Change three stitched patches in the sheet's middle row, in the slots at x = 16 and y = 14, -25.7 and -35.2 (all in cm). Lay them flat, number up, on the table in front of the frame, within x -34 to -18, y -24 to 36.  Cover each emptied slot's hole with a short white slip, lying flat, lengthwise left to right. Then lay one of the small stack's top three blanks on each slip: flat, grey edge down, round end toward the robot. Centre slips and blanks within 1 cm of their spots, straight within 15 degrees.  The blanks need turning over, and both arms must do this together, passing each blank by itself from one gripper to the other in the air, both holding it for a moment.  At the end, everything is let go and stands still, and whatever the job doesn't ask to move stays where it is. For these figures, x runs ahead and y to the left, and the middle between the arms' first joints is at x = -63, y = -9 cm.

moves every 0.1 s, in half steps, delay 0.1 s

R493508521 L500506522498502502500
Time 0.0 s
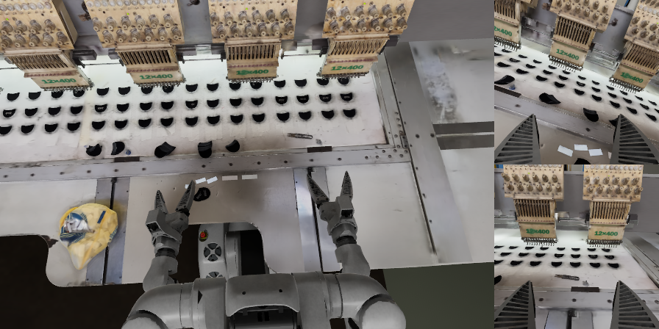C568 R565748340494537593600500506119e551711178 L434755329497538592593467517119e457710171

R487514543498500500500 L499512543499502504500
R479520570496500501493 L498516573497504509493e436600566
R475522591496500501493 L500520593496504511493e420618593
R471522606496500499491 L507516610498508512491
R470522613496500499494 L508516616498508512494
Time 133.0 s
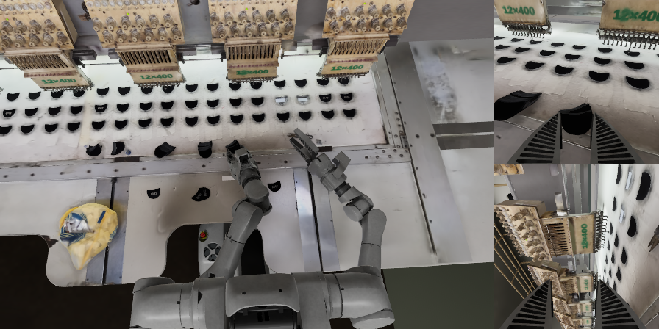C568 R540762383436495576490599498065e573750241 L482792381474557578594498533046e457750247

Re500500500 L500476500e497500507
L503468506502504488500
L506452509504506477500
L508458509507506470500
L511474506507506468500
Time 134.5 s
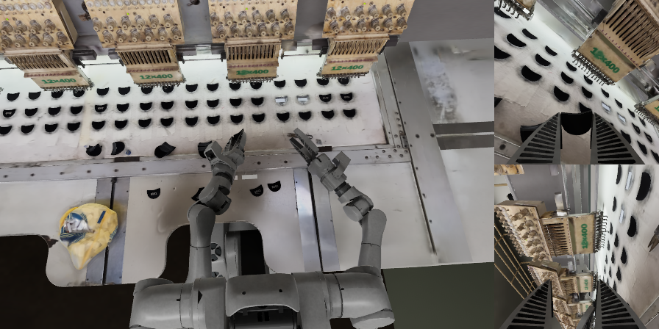C568 R540762383436495576490599498065e573750241 L487773387521545587574434516046e447751235

L512480508507508468500
L512480508506506466500e477500494
R484500503498500502500 L513480506507506468500e475500496
R466500506 L504478510507506470500
R443500512499500504500 L506480509507506470500
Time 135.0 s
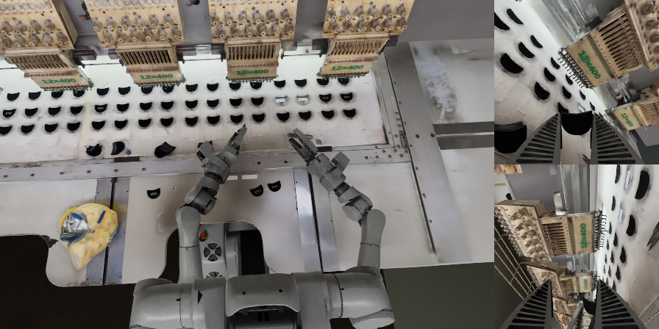C568 R538762383436495576489599498065e572750241 L489768389537531587552415508046e443751233

R432502516499500506500 L510478509507506470500
R453500512 L509484507505506481500
R455498512499500504500 L509484507503506483500
R440502514 L509478507505506479500
R438500515499500504500 L507480507507504479500e483500509
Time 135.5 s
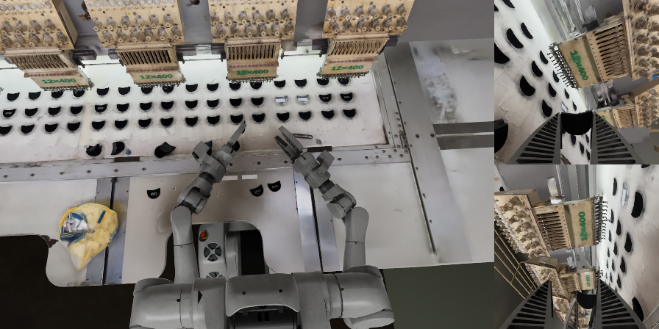C568 R524763386435493576486599496065e564751242 L491764391546519587534406502046e441751234

R440498516497502505506 L509480507507504479500e481500509
R438500517497502505506 L503482508505504479500
R442498516 L502480510505504481500
R467498512 L503486506504504487500
R474498513 L502490502
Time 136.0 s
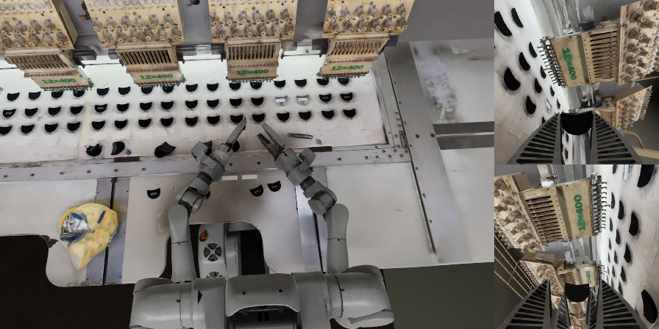C568 R509763389436493576483598495070e555751243 L492761392551507586517402498046e438751236

R472500513500500502500 L502492502
R472496513 L502490502
R478498512 L502490500
R481498509 L502492500
R485498509 L502494502
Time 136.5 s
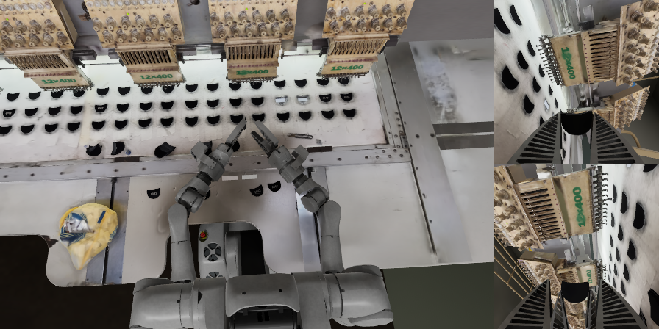C568 R503763391436492576482598495070e552751245 L492761392552506585516401497046e438751236

R487498506 L500494502
R487500506498500502500
R487500506
R487500506
R489500504
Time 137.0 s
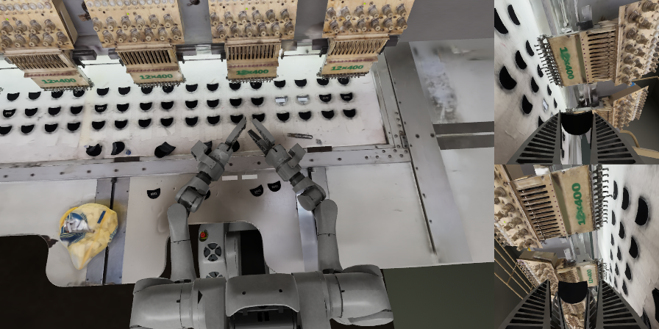C568 R500763393436492576481598494070e550750246 L492760392552505585515401497046e438751237

R492500503
R496500503
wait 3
R490500510
R485498517
R488496514
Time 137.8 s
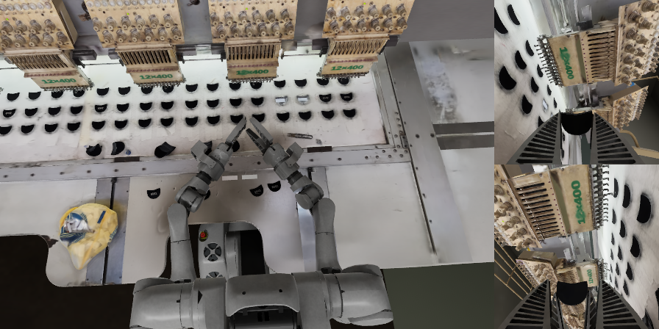C568 R499763394436492576481598494070e549750247 L492760392552505585515401497046e438751237

R492496512500502498500
R490498512
R490494512
R492496512
R495500507
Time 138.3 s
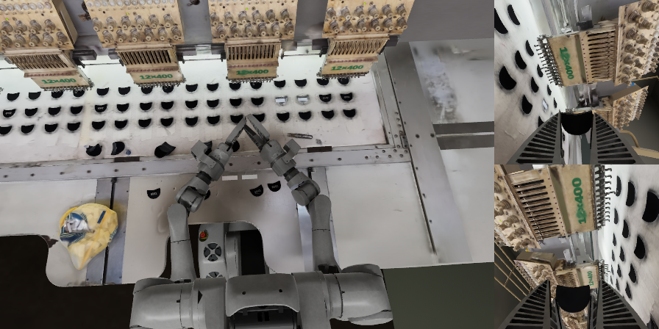C568 R496762397437493577481598494070e547750250 L492760392552505585515401497046e438751237

R495500507
R493500509
R491498510
R495498507
hold
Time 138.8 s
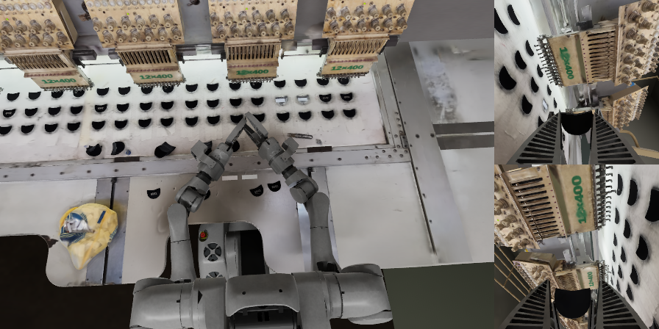C568 R494762399437493577481598494070e546750251 L492760392552505585515401497046e438751237

hold
R500500500500500500495
R500500500500500500495
R500500500500500500494
R500500500500500500494
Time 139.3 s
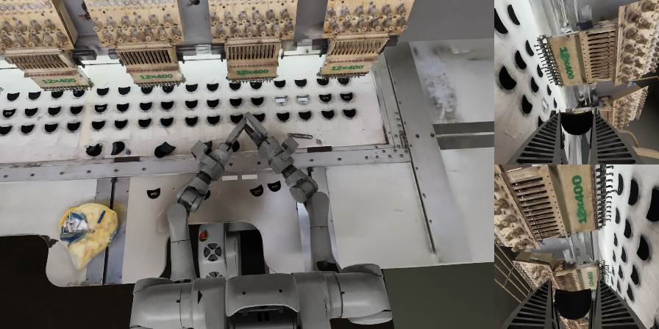C568 R494762399437493577481598494064e546750252 L492760392552505585515401497046e438751237

R500500500500500500494
R500500500500500500494
R500500500500500500494
R500500500500500500494
R500500500500500500494
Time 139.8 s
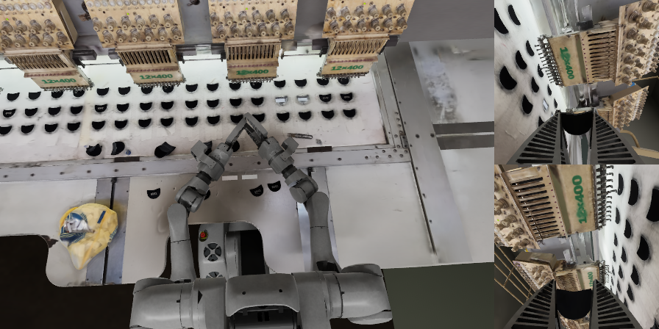C568 R494762399437493577481598494053e546750252 L492760392552506585516401497046e438751237

R500500500500500500494
R500500500500500500495
R500500500500500500507
hold
hold
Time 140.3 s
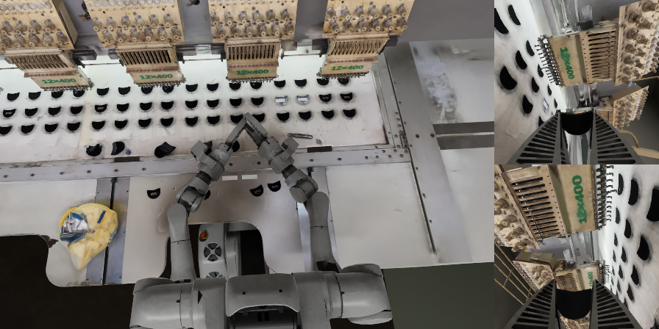C568 R494762399437493577481598494052e546750252 L492760392552506585516401497046e438751237

hold
hold
L500500500500500500517
L502500500500500500517
L500500500500500500510
hold
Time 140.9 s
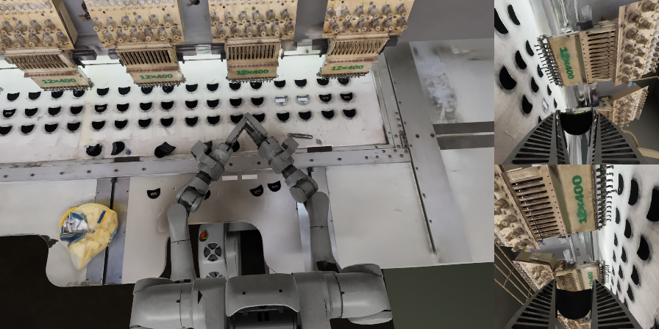C568 R494762399437493577481598494052e547750252 L492760392552505585515401497061e438751236

hold
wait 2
R521506505499500494500 L487500484498498502500
R542512511500500490500 L473500470499498504500
R557510527504500477500 L472512464495498519500
R557514537505498467500 L476522466491496532500
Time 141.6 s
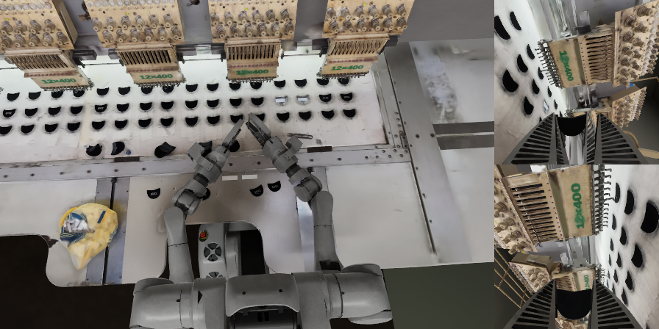C568 R499764401436497577488599494052e549750254 L489759389551507586519402497061e437750233

R556514541504498461500 L483522472492494536500
R552512542504498461500 L490524479492492536500
R550508542505500461500 L491522485492492536500
R552508542505500461500 L490520490492492534500
R550508542506498463500 L490518491492492534500
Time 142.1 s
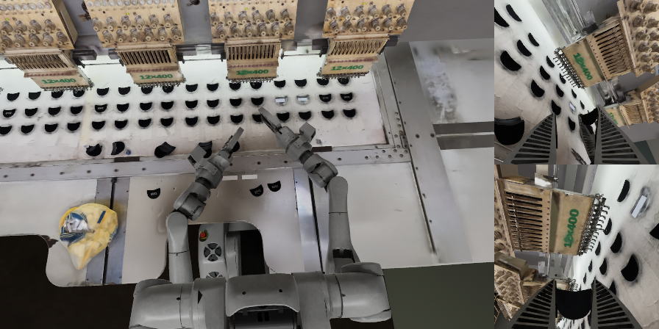C568 R513769411438517577522598496052e559750263 L486764384541528587548412506061e437750229

R545510541505498461500 L490518491494492536500
R545514541504498461500 L491516493494492536500
R545512541504498461500 L489518494494492534500
R547512541504498461500 L489514496494492534500
R547512541504498461500 L489514496494492536500
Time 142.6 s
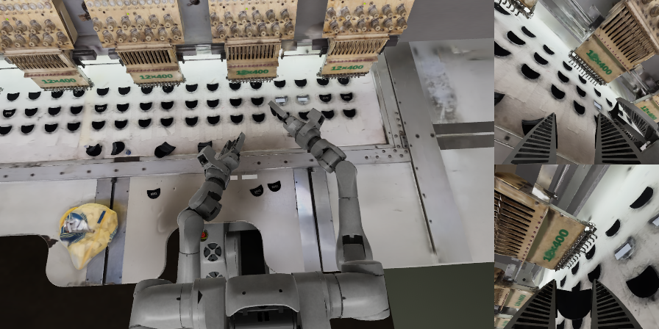C568 R525773422447535577554584499052e567747273 L485770381524545586572432515061e440750231

R548514543504498461500 L491512495494492536500
R548512543504498461500 L491512495494492536500e539504526
R550512542504500463500 L493514497492492536500e547502527
R550512542504500463500 L499518494492492534500
R550512542504498461500 L495516497494492534500
